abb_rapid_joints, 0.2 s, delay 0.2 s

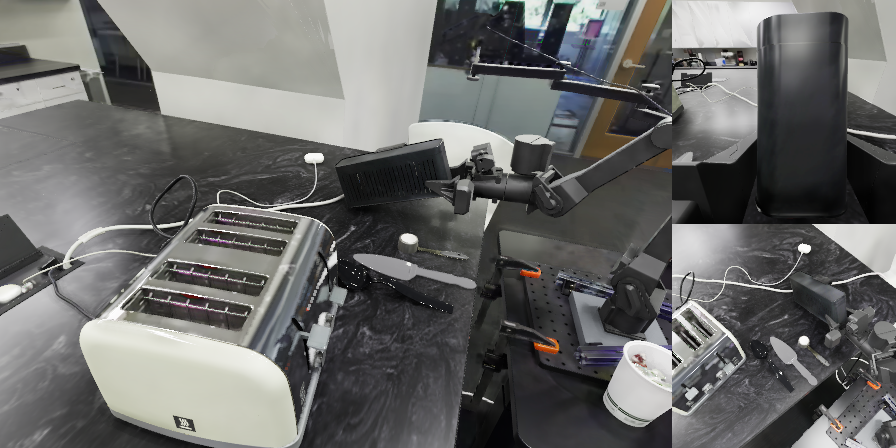R joints -26 85 28 50 -20 -2, 393 -127 119, 99 -10 -11, -10 -99 0, 55. Camera 361 618 468, 27 -79 -55, -94 -34 3
MoveAbsJ [-26.3,85.0,28.1,50.0,-20.3,-2.2], vmax, fine, tool0;
g_MoveTo 54.6;

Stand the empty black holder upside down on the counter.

MoveAbsJ [-27.1,85.6,26.2,40.3,-20.0,-6.5], vmax, fine, tool0;
g_MoveTo 16.7;
